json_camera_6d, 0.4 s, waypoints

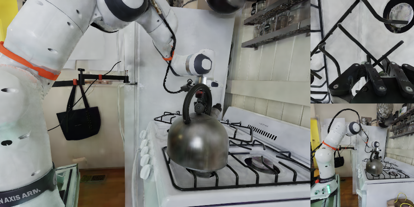R 235 86 720, -6 99 14, -16 -15 98, 31. Camera 290, 3 -99 -17
{"arm": {"position": [0.235, 0.086, 0.720], "rotation": [-0.986, -0.032, -0.163, -0.156, -0.147, 0.977], "gripper": 0.031}}

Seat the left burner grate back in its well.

{"arm": {"position": [0.229, 0.064, 0.755], "rotation": [-0.854, 0.060, -0.517, -0.519, -0.160, 0.840], "gripper": 0.000}}
